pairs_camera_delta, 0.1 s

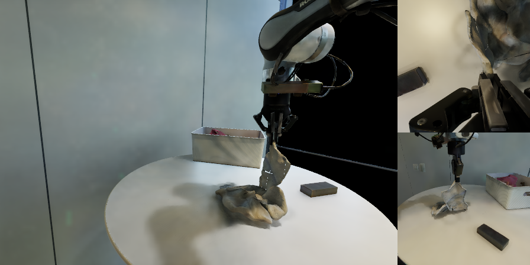R 237 27 571, -1 99 17, -99 -3 14, 9. Camera 315, 3 -99 -16

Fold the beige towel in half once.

position x=-14 y=-15 z=-5 rotation rx=-0.5 ry=-0.5 rz=+0.9 grip=-9
